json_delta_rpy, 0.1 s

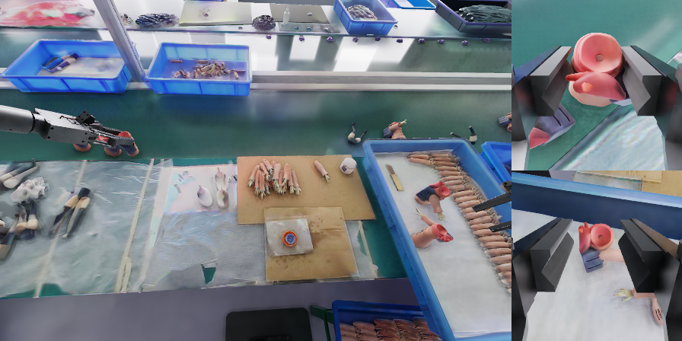R 330 -411 155, -12 67 -74, 99 17 -1, 34. L 658 484 49, 47 -42 -78, -66 -75 0, 37. Camera 205 115 563, 53 -6 -85, -5 -100 4

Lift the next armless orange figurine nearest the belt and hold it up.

{"right": {"grip": 0.41}, "left": {"position": {"x": -5.3, "y": 2.7, "z": 16.4}, "rotation": {"roll": 0.1, "pitch": 0.2, "yaw": 0.1}, "grip": 0.00}}
